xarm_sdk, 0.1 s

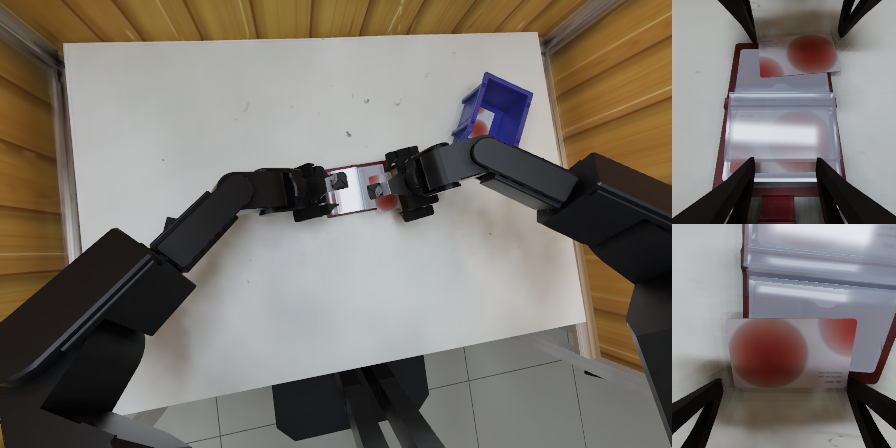R 406 -87 18, -2 9 -100, 99 15 -1, 97. L 412 63 20, 3 -72 -69, -100 -5 0, 48. Camera 320 148 612, 4 -15 -99, -12 -98 14
right.set_servo_cartesian([405.6, -86.5, 18.2, -179.5, -5.2, 98.7])
right.set_gripper_position(827)
left.set_servo_cartesian([412.5, 62.7, 20.0, 179.8, -46.0, -87.0])
left.set_gripper_position(404)

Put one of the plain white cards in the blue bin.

right.set_servo_cartesian([406.6, -86.2, 15.3, -179.9, -5.3, 98.5])
right.set_gripper_position(836)
left.set_servo_cartesian([414.4, 63.6, 19.9, 179.9, -46.0, -86.7])
left.set_gripper_position(403)
